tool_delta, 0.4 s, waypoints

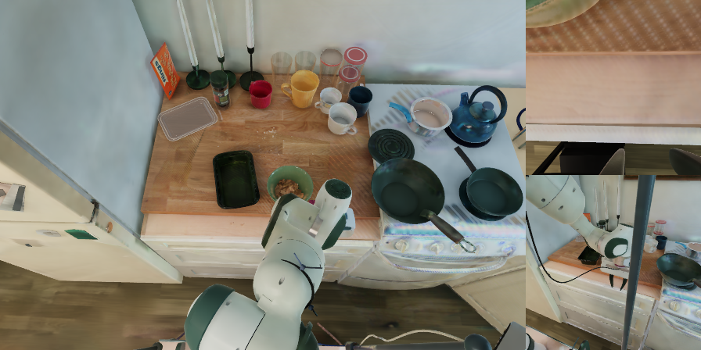R 160 1108 301, -7 99 -15, 100 7 -1, 44. Camera 1108, -1 89 45, 100 1 0

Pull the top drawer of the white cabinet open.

R504506506499501498499
